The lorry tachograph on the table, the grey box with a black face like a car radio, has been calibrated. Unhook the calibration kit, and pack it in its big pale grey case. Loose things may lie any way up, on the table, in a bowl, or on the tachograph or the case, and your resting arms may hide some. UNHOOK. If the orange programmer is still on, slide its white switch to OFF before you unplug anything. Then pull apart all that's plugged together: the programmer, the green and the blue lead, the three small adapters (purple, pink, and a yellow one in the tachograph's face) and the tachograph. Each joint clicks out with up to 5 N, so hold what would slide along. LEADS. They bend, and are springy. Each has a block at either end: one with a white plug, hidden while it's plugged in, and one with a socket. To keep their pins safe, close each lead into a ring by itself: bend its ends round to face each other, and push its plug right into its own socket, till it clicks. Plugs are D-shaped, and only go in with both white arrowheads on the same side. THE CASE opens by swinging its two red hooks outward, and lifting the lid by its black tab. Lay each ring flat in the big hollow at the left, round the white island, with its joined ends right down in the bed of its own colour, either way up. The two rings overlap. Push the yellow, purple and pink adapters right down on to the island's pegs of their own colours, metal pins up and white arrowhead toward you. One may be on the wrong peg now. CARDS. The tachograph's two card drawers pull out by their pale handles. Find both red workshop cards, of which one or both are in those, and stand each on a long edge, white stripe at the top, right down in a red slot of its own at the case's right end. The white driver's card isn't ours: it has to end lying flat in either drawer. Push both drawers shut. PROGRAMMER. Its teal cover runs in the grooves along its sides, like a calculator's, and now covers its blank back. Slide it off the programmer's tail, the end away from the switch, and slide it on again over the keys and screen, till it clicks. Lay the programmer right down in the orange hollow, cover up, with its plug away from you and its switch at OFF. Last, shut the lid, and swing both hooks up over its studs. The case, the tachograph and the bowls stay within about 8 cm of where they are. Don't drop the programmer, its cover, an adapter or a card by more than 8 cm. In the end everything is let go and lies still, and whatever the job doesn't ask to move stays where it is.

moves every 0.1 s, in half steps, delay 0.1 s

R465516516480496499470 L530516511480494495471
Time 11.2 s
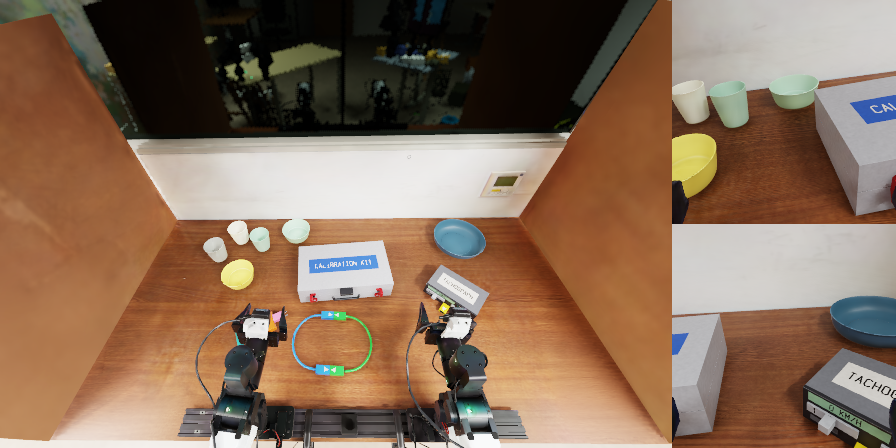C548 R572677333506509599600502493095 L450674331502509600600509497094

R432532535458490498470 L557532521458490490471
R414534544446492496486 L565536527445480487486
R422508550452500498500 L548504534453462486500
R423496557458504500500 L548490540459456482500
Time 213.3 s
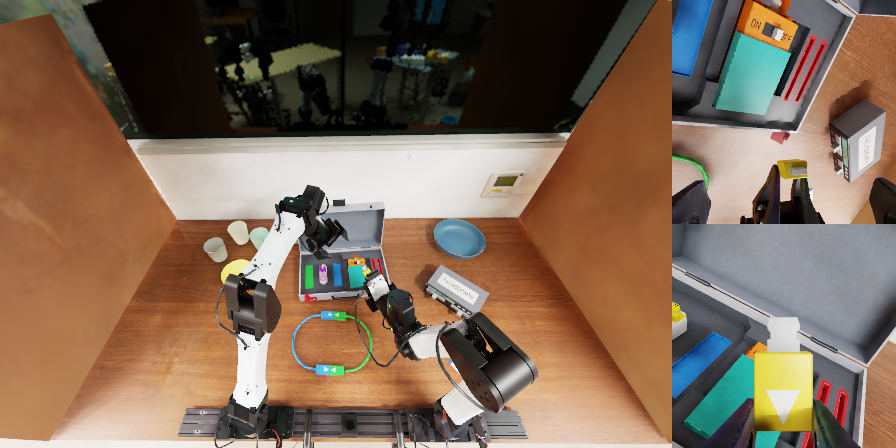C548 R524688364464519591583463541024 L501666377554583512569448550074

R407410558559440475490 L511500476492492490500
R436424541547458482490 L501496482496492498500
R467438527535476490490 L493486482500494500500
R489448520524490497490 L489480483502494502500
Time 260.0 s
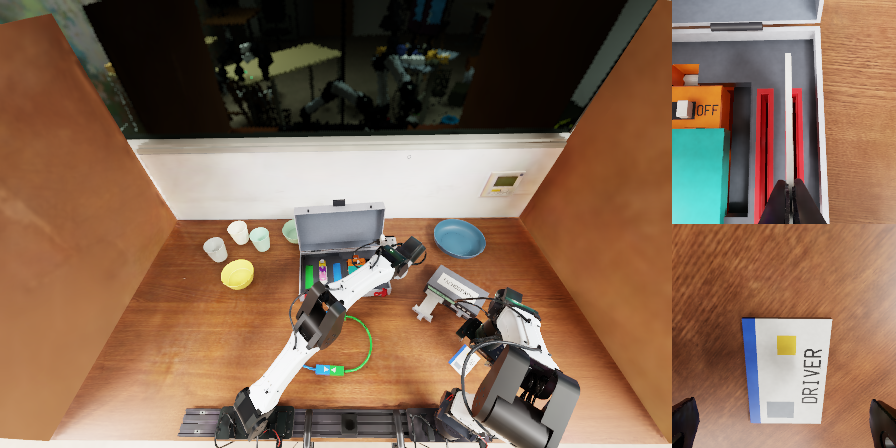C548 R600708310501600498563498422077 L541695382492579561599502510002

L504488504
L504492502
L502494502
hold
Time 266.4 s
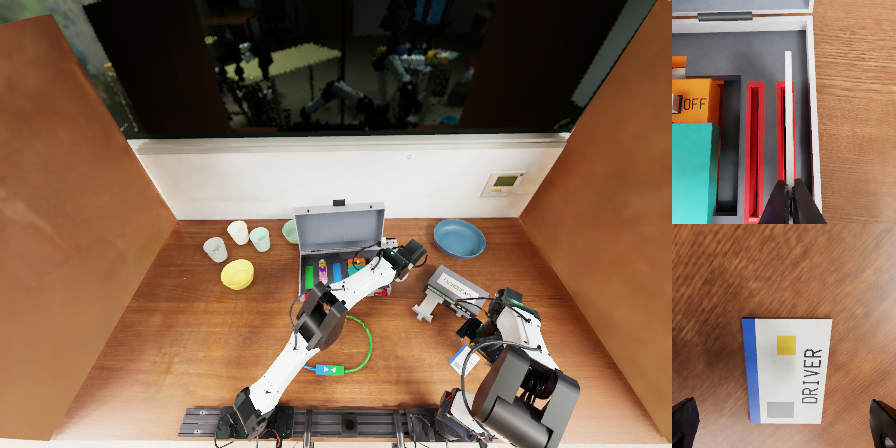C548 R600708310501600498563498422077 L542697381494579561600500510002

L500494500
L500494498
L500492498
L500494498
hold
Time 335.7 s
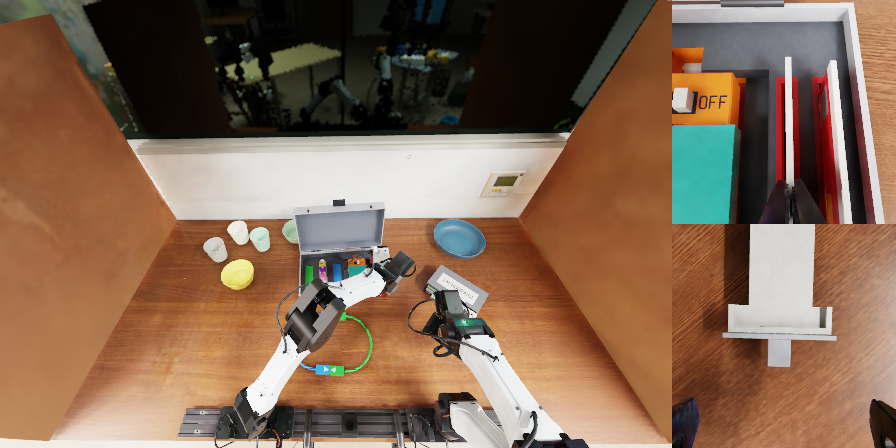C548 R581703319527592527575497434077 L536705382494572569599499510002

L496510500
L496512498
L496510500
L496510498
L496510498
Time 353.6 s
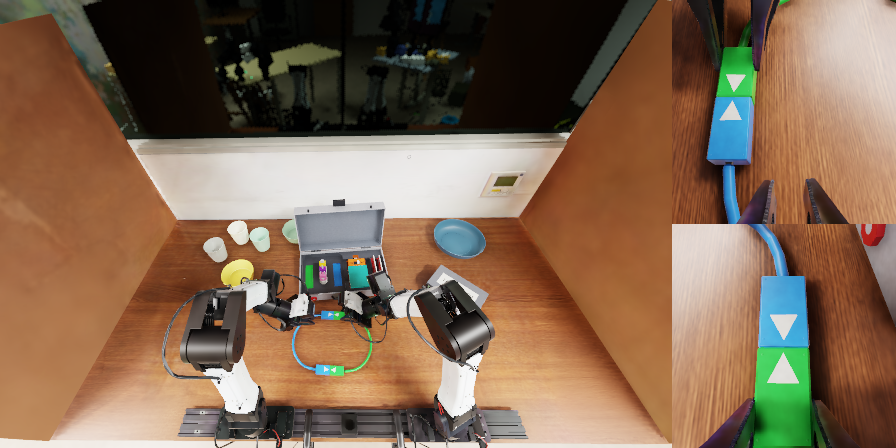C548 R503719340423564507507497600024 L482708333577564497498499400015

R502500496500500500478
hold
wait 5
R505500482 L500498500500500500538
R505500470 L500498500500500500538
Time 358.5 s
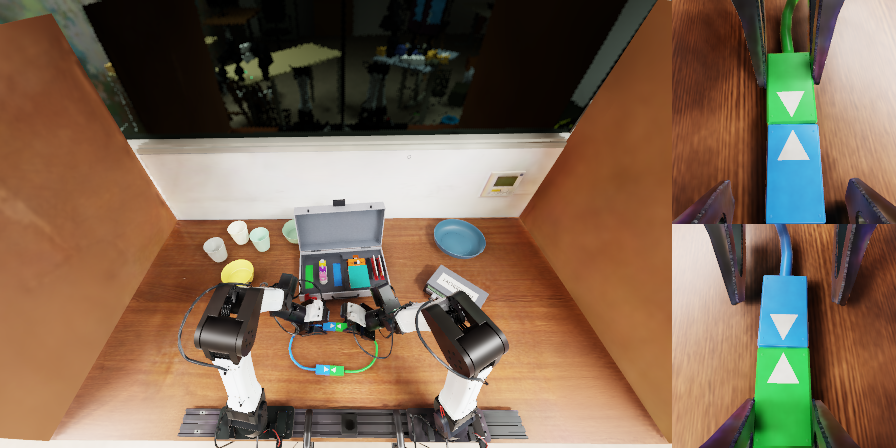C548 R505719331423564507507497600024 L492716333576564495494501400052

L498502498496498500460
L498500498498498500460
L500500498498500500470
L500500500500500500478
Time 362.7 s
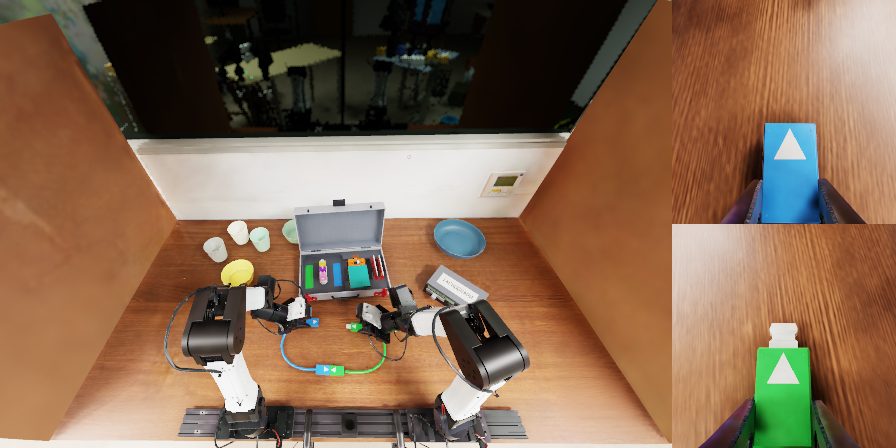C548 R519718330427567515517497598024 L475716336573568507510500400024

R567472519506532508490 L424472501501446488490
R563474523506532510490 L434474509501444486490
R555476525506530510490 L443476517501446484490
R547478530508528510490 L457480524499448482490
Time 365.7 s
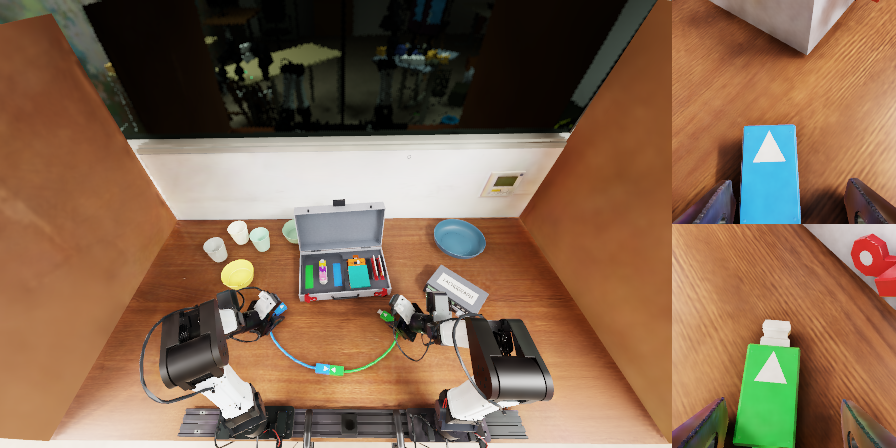C548 R544719340440566545556494583051 L450716345557564551567499426051

R484494497500494506500 L487494511
R484494497500494506500 L487494511
R496470492500494506500 L480472503
R511448484500496506500 L472448495
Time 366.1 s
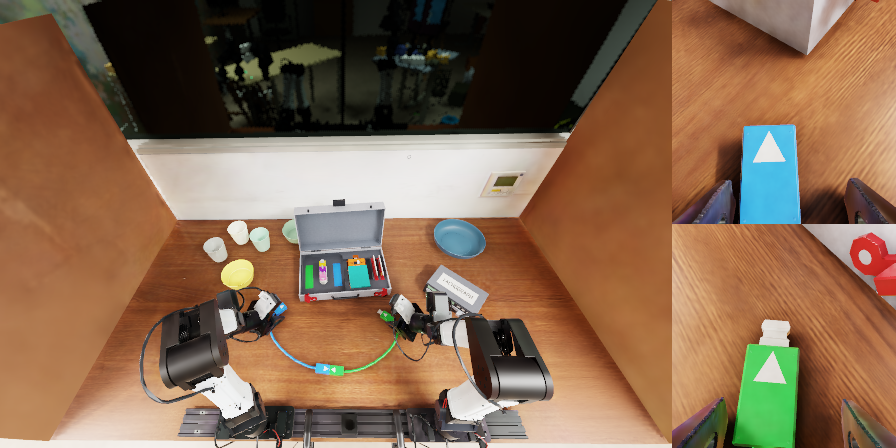C548 R544719340440566545556495583051 L450716345557565550567498426052

R505424478506492504500 L472428491508504504500
R497404486516488505500 L476420493516510507500
R461410470522474505500 L507436468518530509500
R436426451524466507500 L533452443518548509500
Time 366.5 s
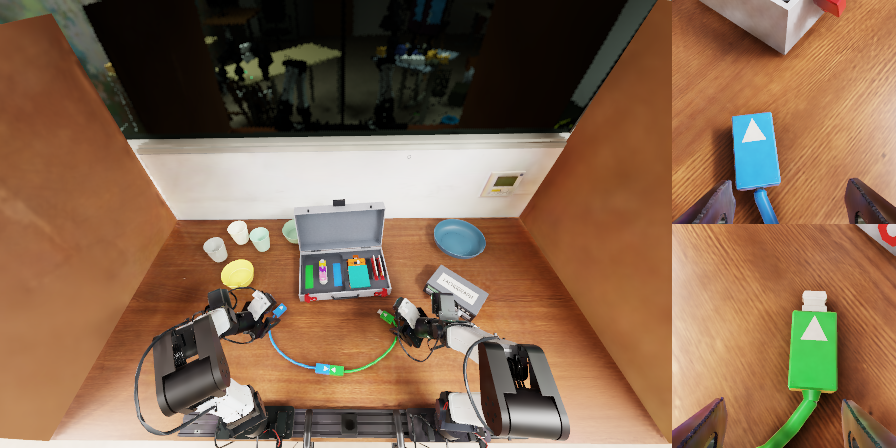C548 R546714331441571538556502583051 L449708339558567546567493426052

R415444428520458509500 L551466426520562507500
R406462406510456508500 L555468426524568507500
R406470400506458508500 L559470425528570507500
R410472402504462508500 L564474423528572507500
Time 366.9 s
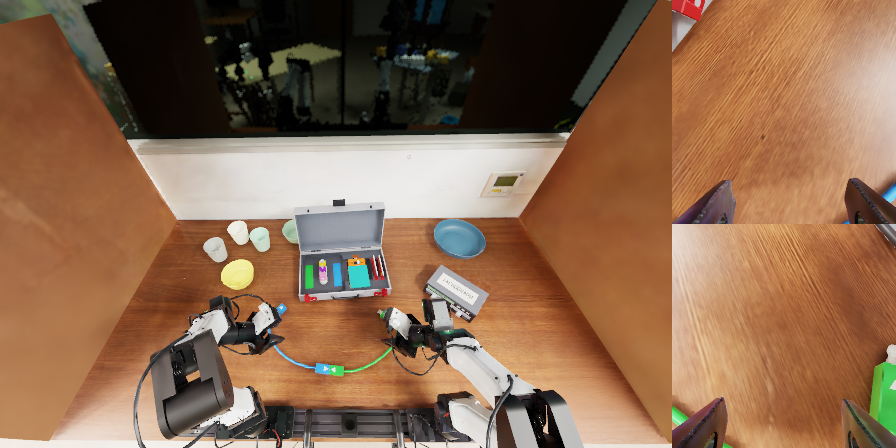C548 R534707320434569530538496592051 L458703322569568526544489411052

R414476400500466508500 L566482413522572507500
R417480398496468508500 L567492401516570505500
R424492416494476506500 L564508413512558505500
R429504437494484506500 L561520431510546502500
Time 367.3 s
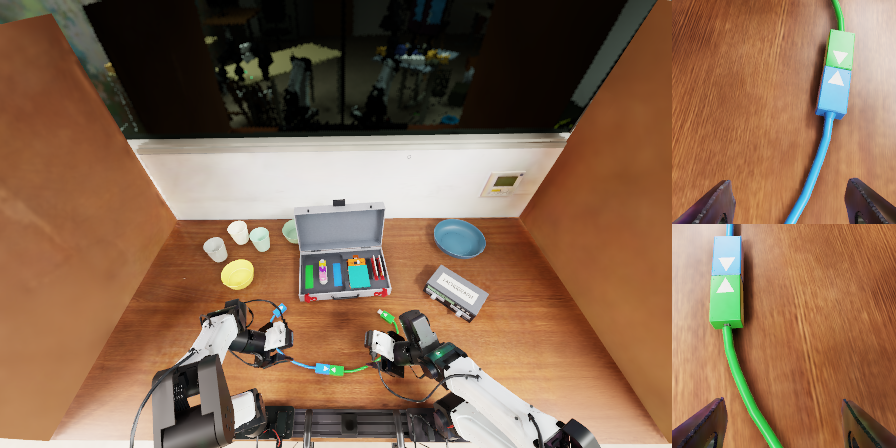C548 R520705304428568516516494599051 L470699307573569504509496400052

R439516469494494506500 L554532456504526500500
R451530484492500504500 L549540476498510498500
R472524491492502502500 L533528485492500498500
R487510487492502502500 L519512485488494495500
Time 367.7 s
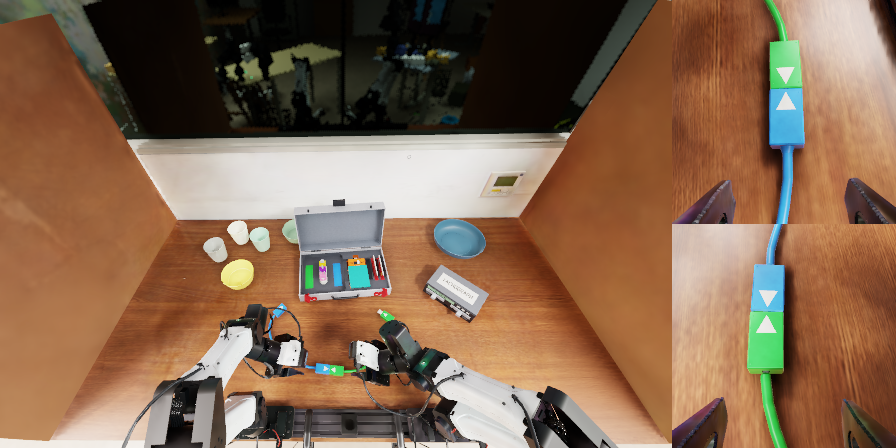C548 R511709300427567512511494599051 L478704300571570495490503401052

R490494490496500504500 L508504492490494496500
R488488489498496508500 L506502494494496496500
R488486489500494508500 L506500494496498496500
R488486489500494508500 L506502496
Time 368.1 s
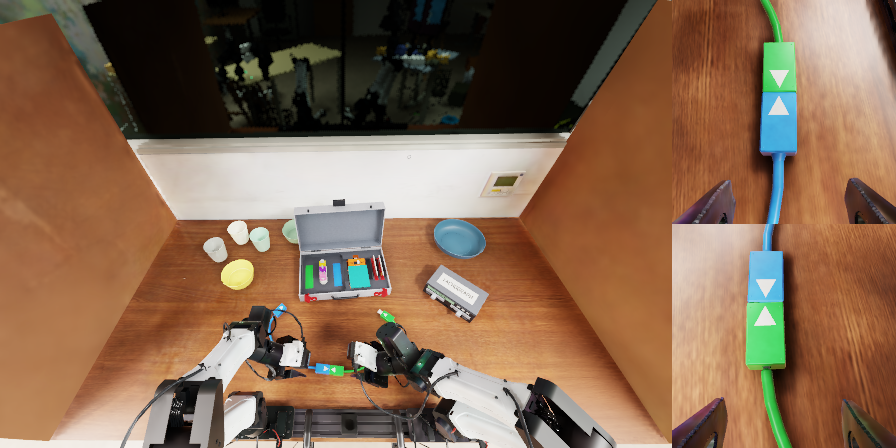C548 R511711300429569513514496599051 L479705300571571495493500400052

R491488488500494508500 L506500496
R492488490500496506500 L504500496
R494490492500496504500 L504500496
R496494496
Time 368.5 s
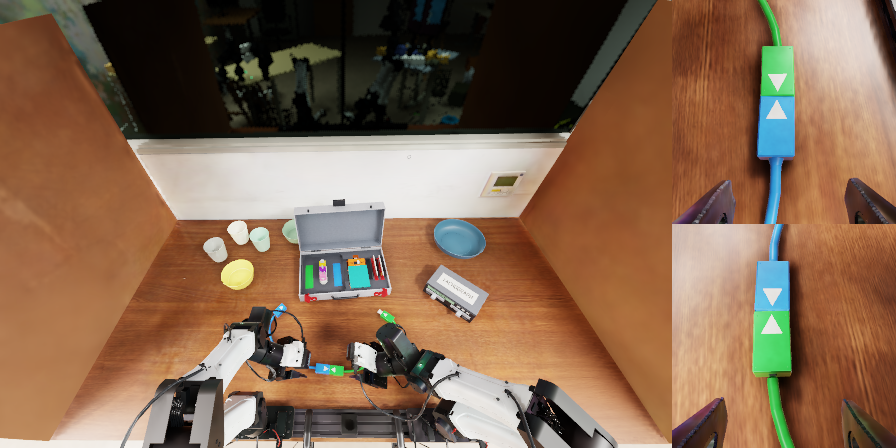C548 R510710299427567512512496599051 L479705299572569494493499400052

hold
hold
hold
hold
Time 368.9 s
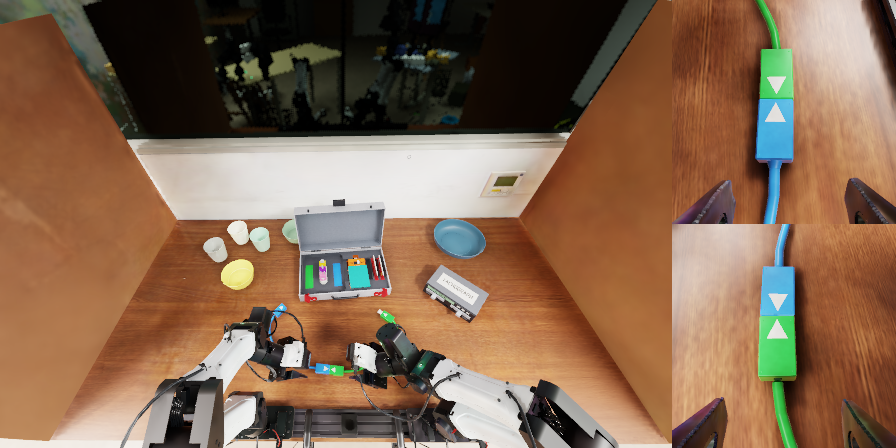C548 R509709298426567511512496599051 L480705299572569494493499400052

R488512499498500500500 L508514506
R478524497498498498500 L518530511502502504500
R474536497 L524536505
R480540499496502494500 L522534497492498504500
R486536503496506494500 L516528495490496506500
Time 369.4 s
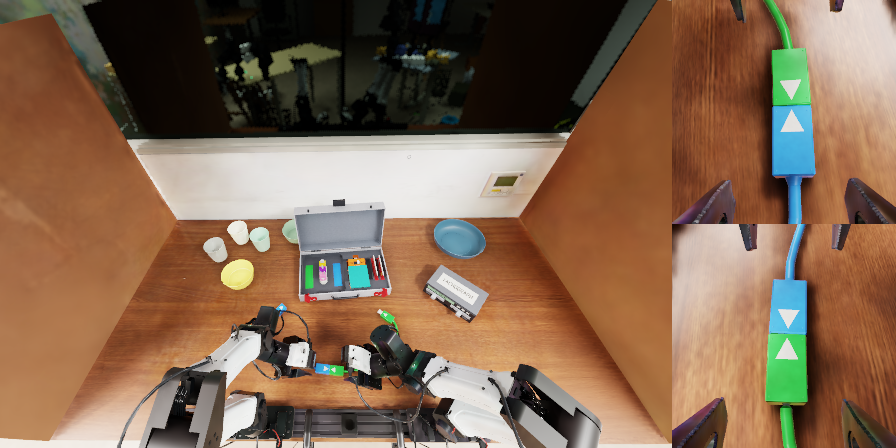C548 R505711297425565508508497600051 L483709301572569496490504401052

R496528504496506494500 L506520494490496506500
R498524506498506494500 L504516496492496506500
R496520508500506496500 L504518498496496506500
R494522508500506494500 L506518496496498504500
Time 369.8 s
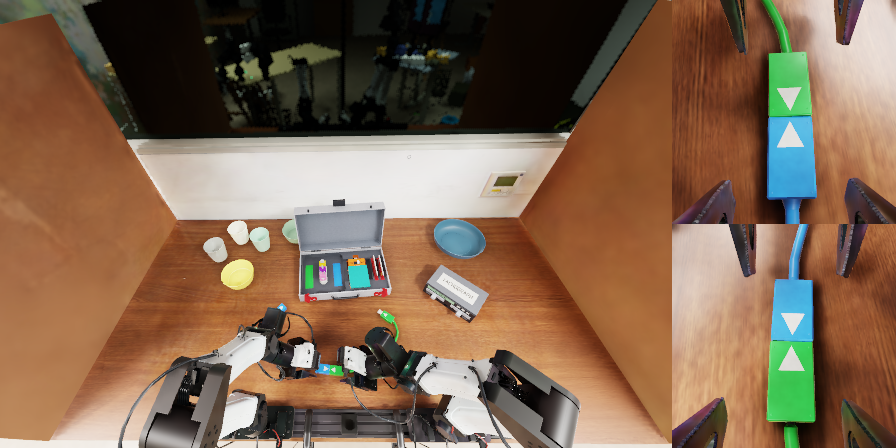C548 R502714297425566507508498600051 L486712301572569494490501400052

R494522508500506494500 L506520494494498506500
R492520508500506496500 L506520496496498506500
R492518510502506496500 L506518498496496506500
R496514510502506496500 L500514498496496506500
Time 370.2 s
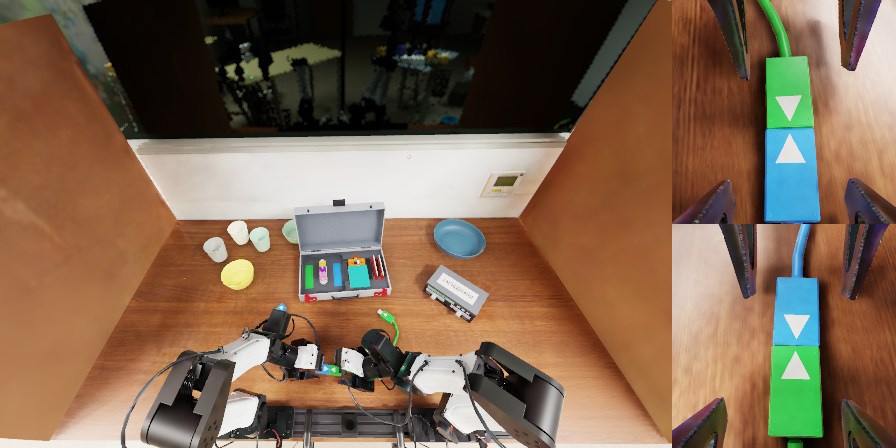C548 R501717297426566507508498600051 L488714301572569494490501401052

R499510512502506496500 L496510498496496506500
R499506512502506498500 L494508500498498506500
R499506512 L494508502
R500506510 L494506502
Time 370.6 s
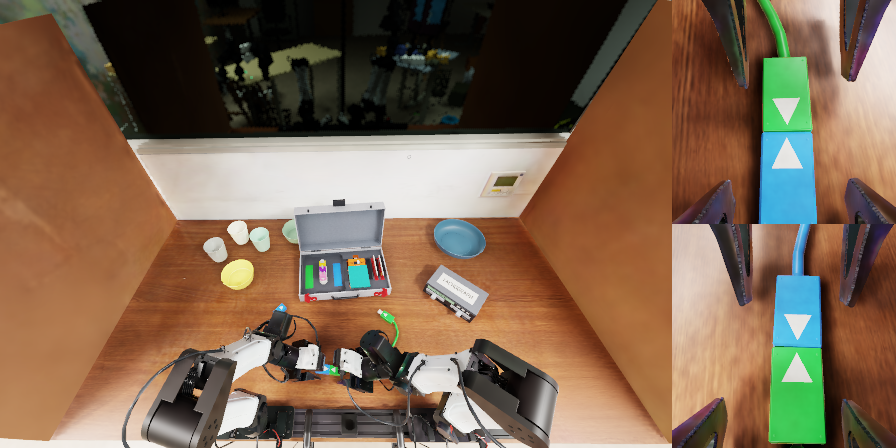C548 R500717297426567508509499600051 L488715300572569493491499400052

R502506510 L494506502
R502504508 L496504502
R500502506 L498504502
R500500506
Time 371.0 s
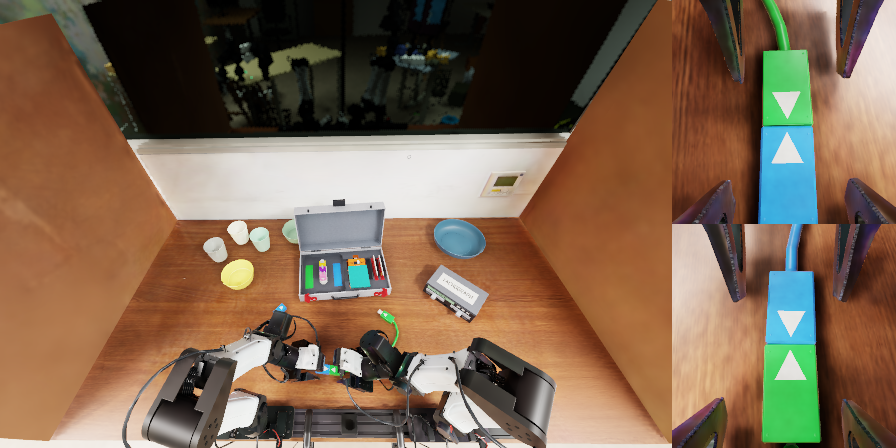C548 R501718298427567509510498599051 L488715300571570493491499400052

hold
hold
hold
R498498502500500500460 L500498502500500498460
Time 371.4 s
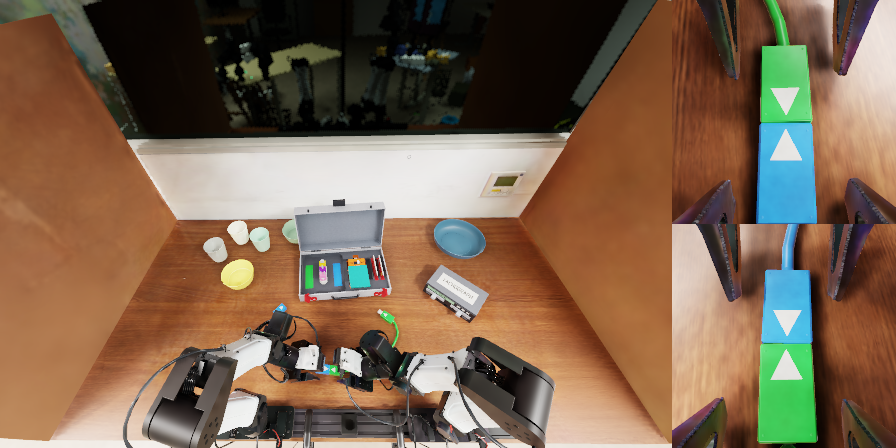C548 R501718298427568510511498599051 L488716300570571493491499400052

R498498502500500500460 L500498502500500498460
R498498502500500500470 L500498502502500498470
R498498500500500500478 L500498502502500498478
R498498500500500500477 L502498500500500498478
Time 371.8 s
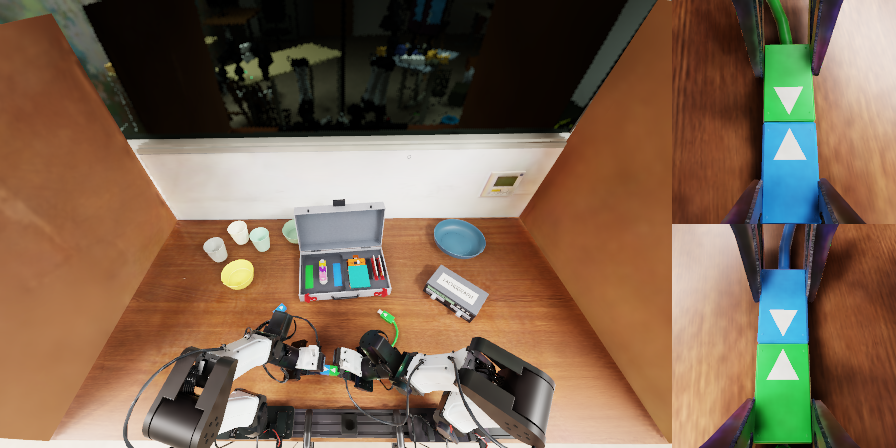C548 R501718298427568510511498599024 L488716300570571493491499400024

R498498500500500500477 L502498500500500498478
hold
hold
hold
hold
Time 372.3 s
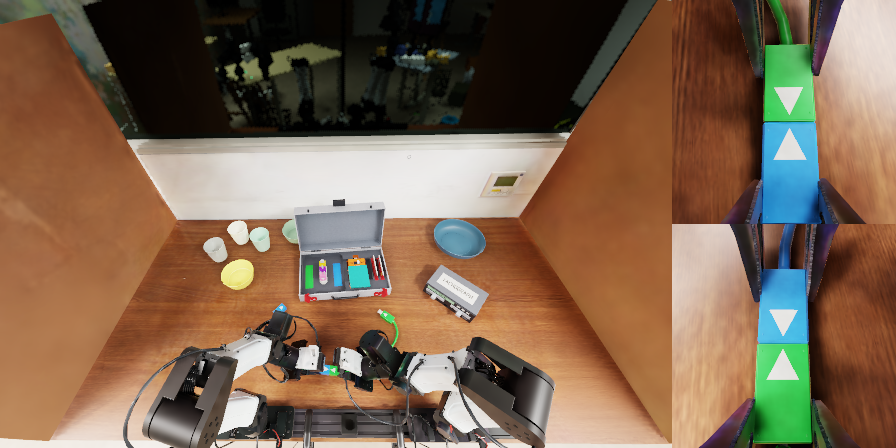C548 R501718298427568510511498599024 L488716300570571493491499400024

R506502500498500498490 L494498504500500502490
R512508501496500494490 L488498505
R518510501496500494490 L481496513502498504490
R524512497496500492490 L477496517504500506490
R530506503500500494490 L477494525506500504490
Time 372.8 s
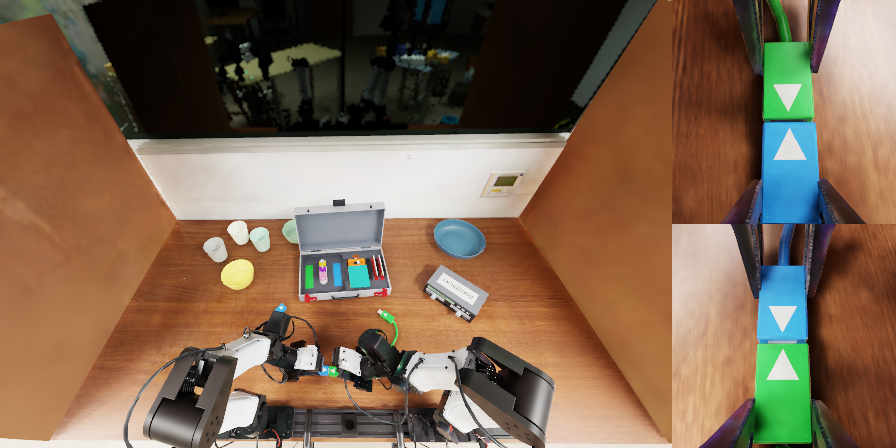C548 R500718297428569507510500599024 L486716300570571492492497400024

R530500509504502498490 L481490527508502502490
R530498509 L483488527510504500490
R526494505504498502490 L487486527510504500490
R522494501504496504490 L489488528510504498490
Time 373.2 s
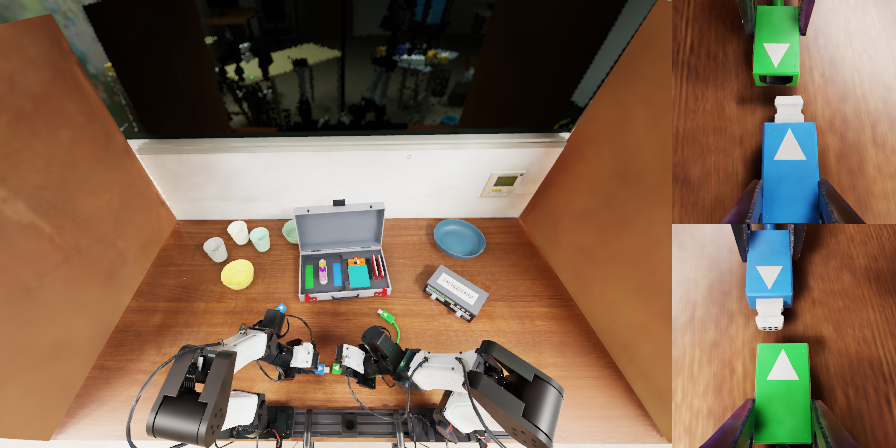C548 R503718299429570509513500599024 L484715301570571492493496400024

R520494497504494504490 L489488526508504498490
R522496491502492504490 L489486526508502498490
R522496491502492504490 L489486526508502498490
R517500489502492504490 L493486524508502498490
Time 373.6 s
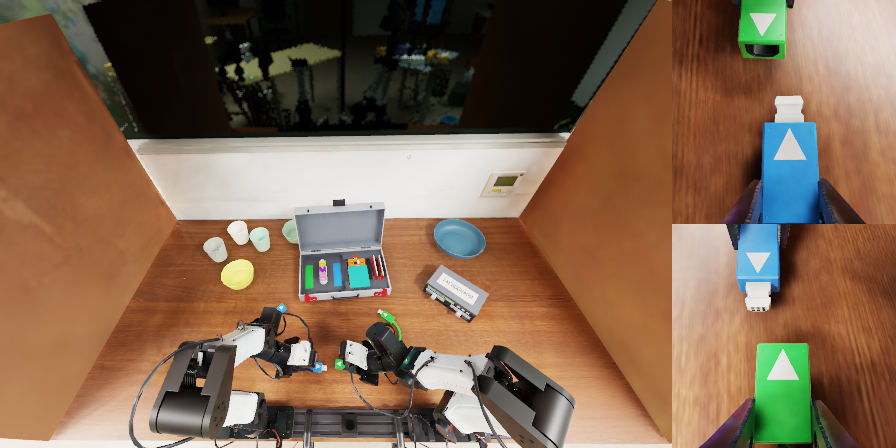C548 R505716302428569511513498599024 L482715302570571492492496400024

R513504485500492504490 L497490520508502498490
R513506483498494502490 L499490518506502498490
R511506484 L497490518
R511506486 L497492518
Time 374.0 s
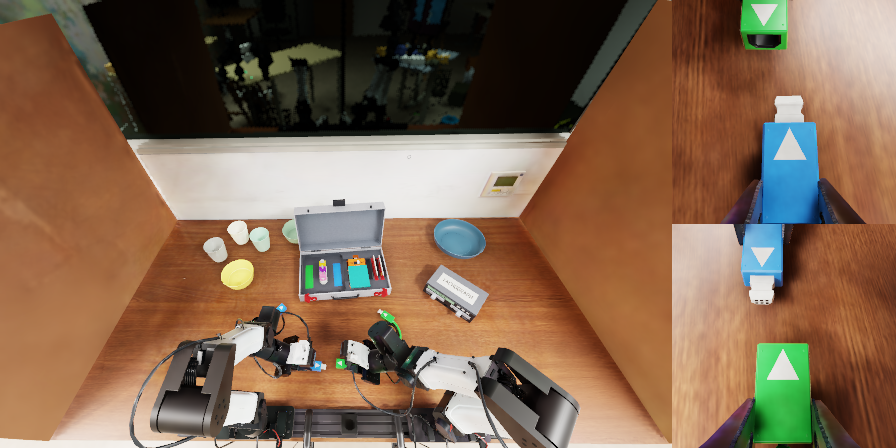C548 R506715302428568511512497599024 L481714303570571492491497400024

R511506486 L499494514
R508504490 L500496506
R504500494
R502500496
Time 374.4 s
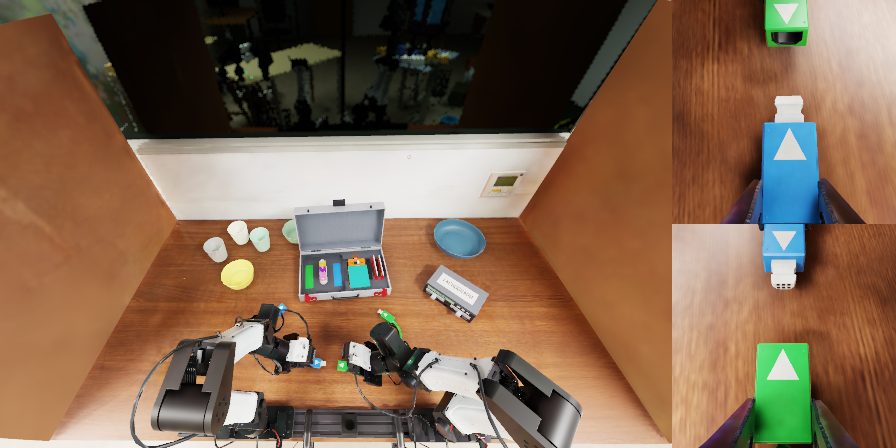C548 R507716300427568509511498599024 L481713304570571493491499400024

hold
hold
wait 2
R505492532502514498490 L496490534502480502490
R509484564502528498490 L493482568504458506490
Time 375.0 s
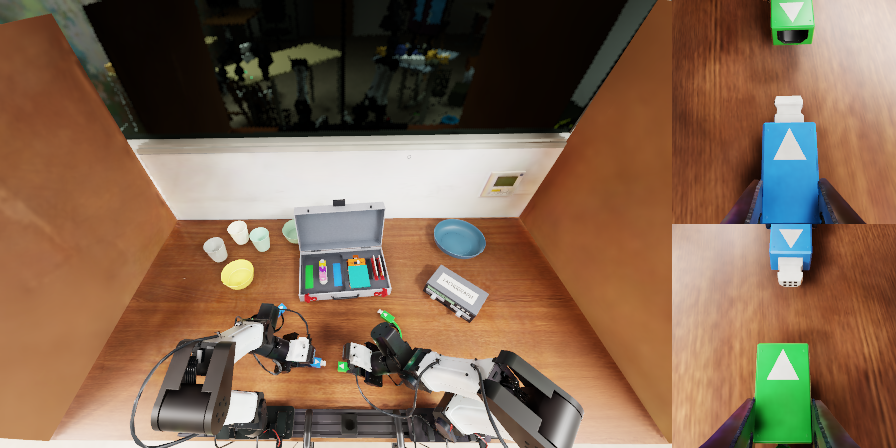C548 R507716300427568509510498599024 L481713305571571493491499400024

R508478580502540498490 L492478582502438506490
R502472586504548500490 L492478578496426506490
R502474580504554500490 L493490558486418503490
R504478578502558502490 L492506538478414499490
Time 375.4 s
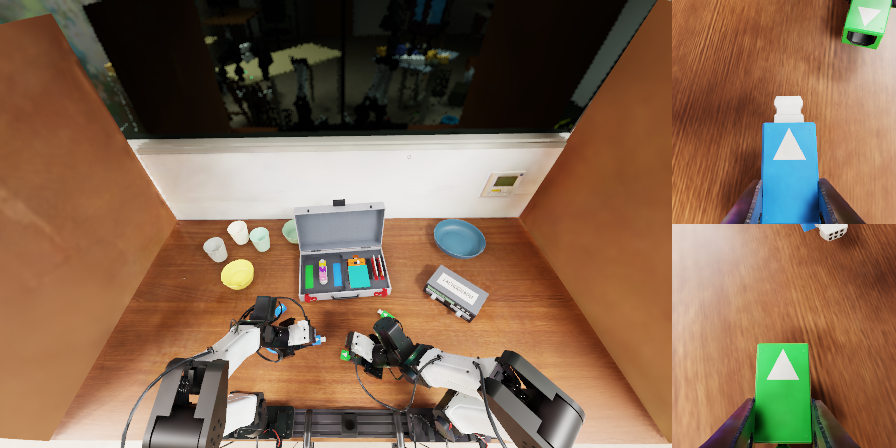C548 R509715308430569520526498597024 L481708320569570520518511402024

R503478576502560502490 L495520524472412497490
R503480572502562502490 L493524526472410497490
R501484568502566502490 L491528526474406497490
R501488566502568502490 L487530527478404499490
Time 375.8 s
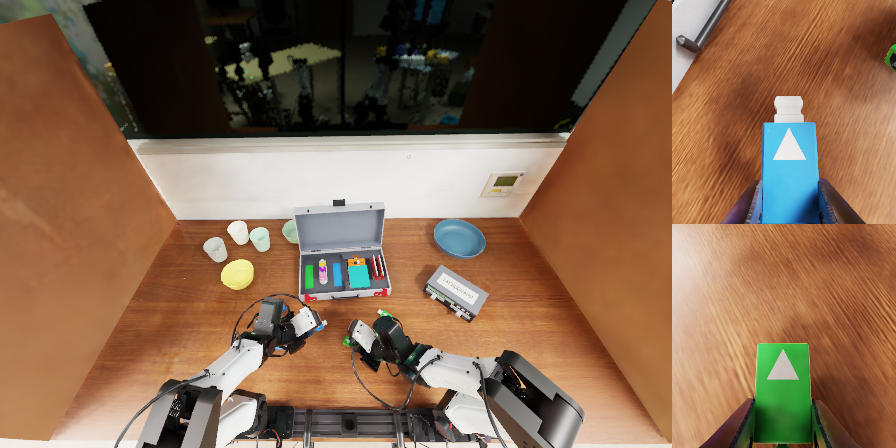C548 R511714317439569538551497586024 L483706328559569542552507415024

R503494564502570502490 L483534529482400499490
R505494564502572502490 L476532535486398499490
R505496564504576502490 L470540535486396501490
R505498564506578504490 L468538539490396502490
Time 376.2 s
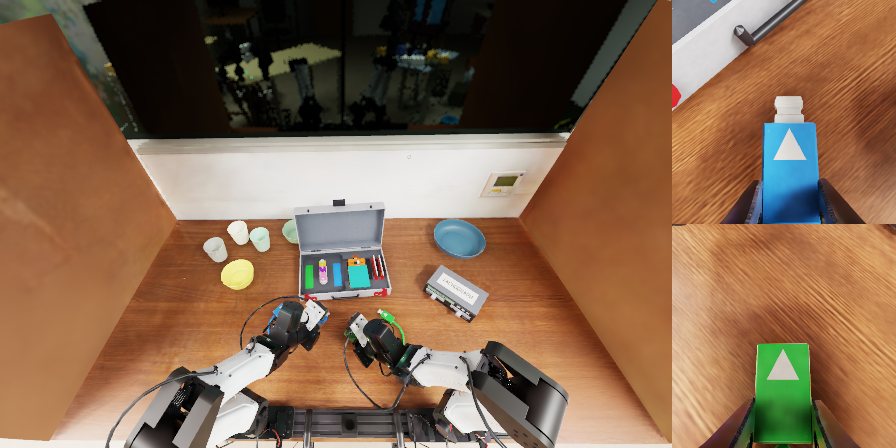C548 R512715323453571553573497568024 L486709333541572556580500440024

R505508560508570504490 L472530545500406500490
R506514554508562504490 L477518555510418498490
R504506542508544504490 L478508541510440498490
R503498528508530502490 L477502523508460502490
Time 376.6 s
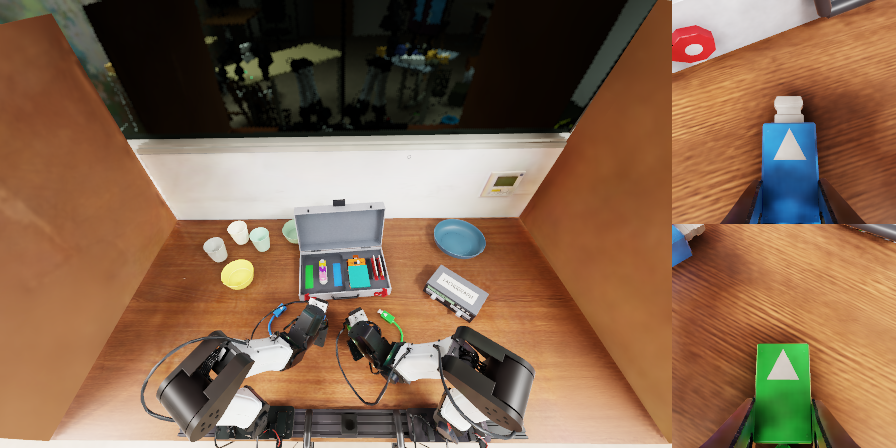C548 R512718330470570564589497545024 L485716339518575563596499474024

R505498520506520500490 L476500507506474504490
R505498518506516498490 L482500503506482504490
R505498518506514498490 L484500501506486504490
R503498516506512496490 L486500501504490504490
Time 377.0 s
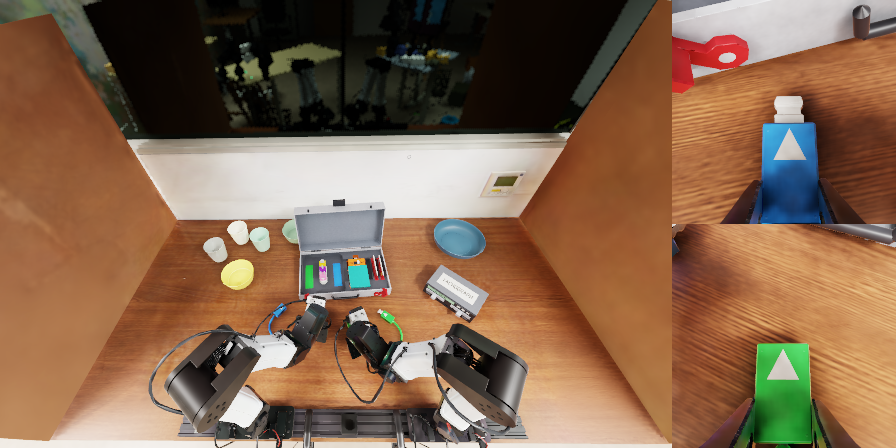C548 R512718331472569566592498540024 L484716340512574566599499484024

R503498512506510496490 L488500501504492504490
R504498508504506498490 L492500500504494504490
R502498506 L494502498
R500498504 L496500498
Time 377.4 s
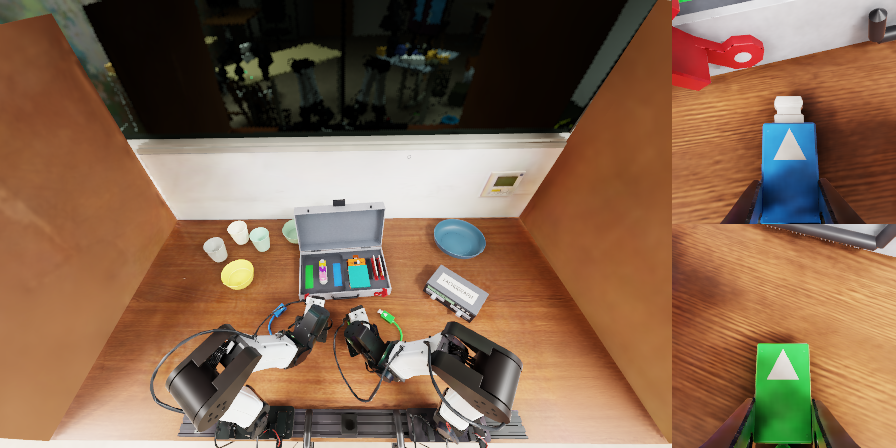C548 R512718332476568569593496536024 L483715341508573567599501488024

hold
L498502498
L498502496
L498504496
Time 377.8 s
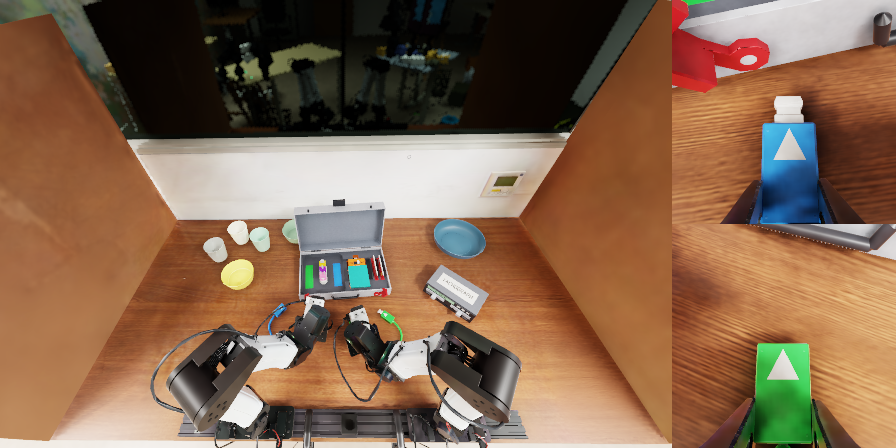C548 R513718333477568570594496535024 L482715341507573568599501489024

R496498500 L498504496
R496498500 L500502496
R496498500 L500502498
R496498500
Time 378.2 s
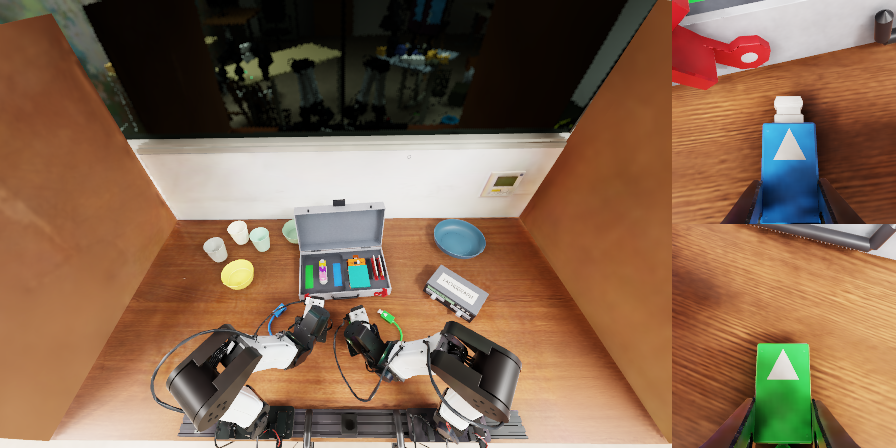C548 R513718333477568570594496535024 L482716341507573568599501489024

R496498500
R496498500
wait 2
R498500498500498500529 L500500500500502500530
R498500498500498500529 L500500500500502500530
R500500498500500500523 L502500500500502500522
hold
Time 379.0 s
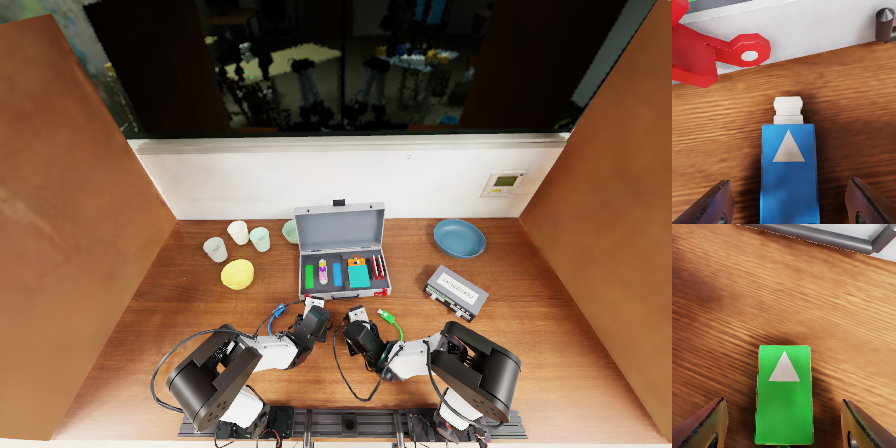C548 R512718333477568570593496535051 L482716340507573568599501489052

hold
hold
R502474494 L500476496
R504446490 L498450490
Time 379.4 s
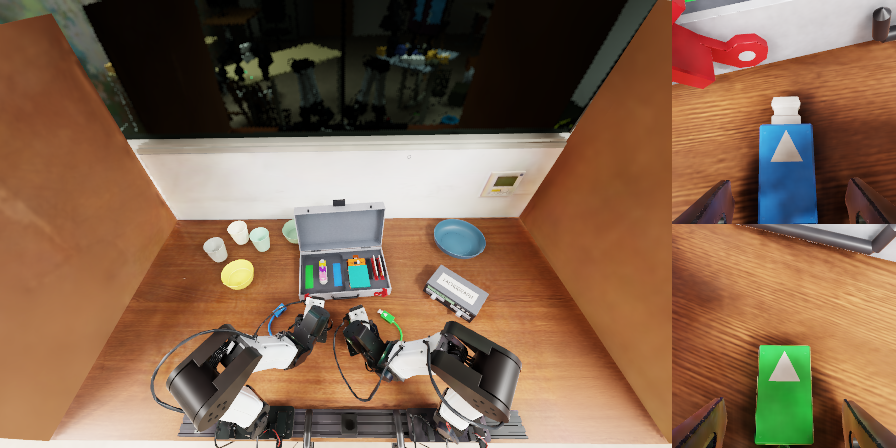C548 R513718333477569569593496535052 L482716340507574567599502488052

R520426493506492506500 L514426493502494496500
R530418499511484513500 L536408504506490490500
R574458493512466509500 L572418501505472488500
R615506483508454500500 L594428492503456486500
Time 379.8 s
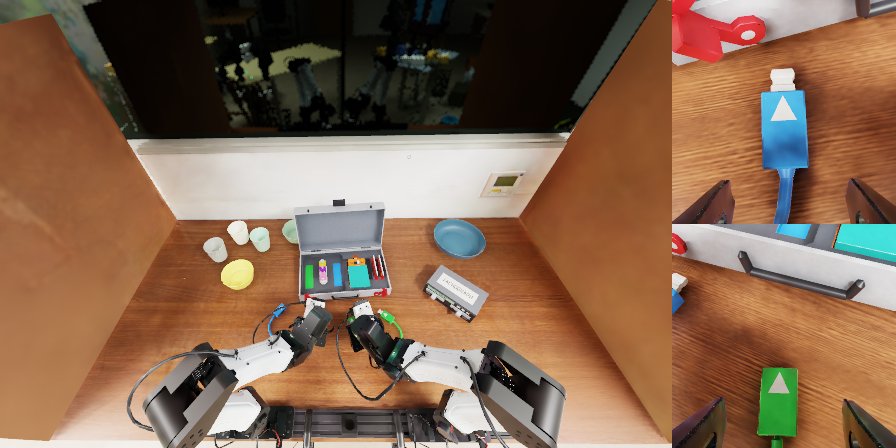C548 R516705333471563571592500538052 L483710335505578562599505486052

R621528473508440496500 L607442487501444486500
R604524467512426501500 L605452485501434484500
R586518460514414505500 L609452485505430480500
R574518449516406509500 L615454483507428478500
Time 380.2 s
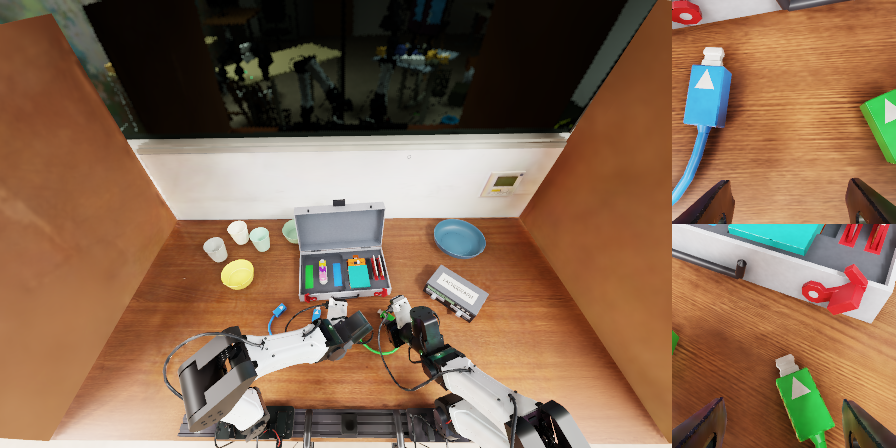C548 R543706336462561570587498549052 L499704328491583555600510502052

R548512456521404515500 L602470495507434476500
R533486487539406522500 L590490504507440476500
R491476516549428516500 L549514520509456482500
R463484530552452510500 L523528529509472486500
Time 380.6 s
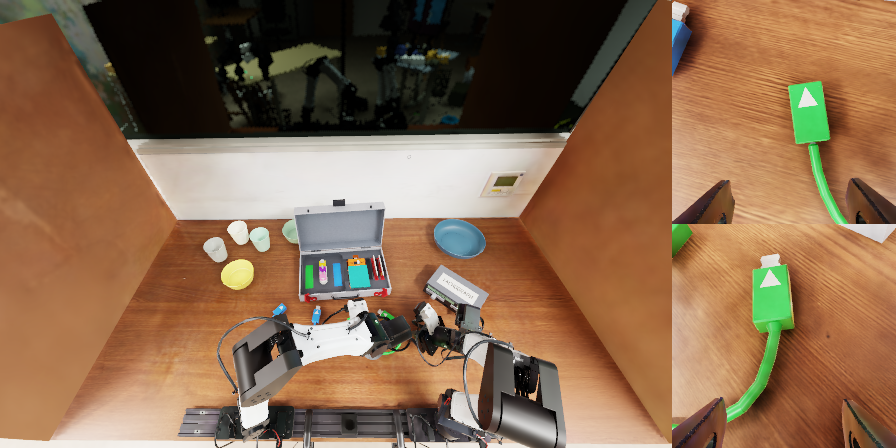C548 R557714330436561547565510575052 L513702326480585549596506529052

R459488514534474508500 L507520522506484492500
R466498490507488512500 L501508516504490496500
R475502479495494512500 L493504512502490500500
R479506475493494512500 L494504510502492500500
